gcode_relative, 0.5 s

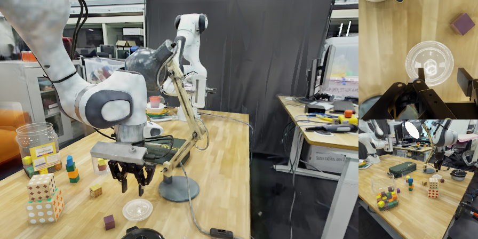R 545 -98 84, -4 0 -100, -25 97 1, 49. Camera 145 -471 479, 83 46 -31, 49 -87 2

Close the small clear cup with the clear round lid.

G91 G1 X-0.2 Y-0.2 Z0.2 A-0.2 B-0.4 C0.1 S48.4
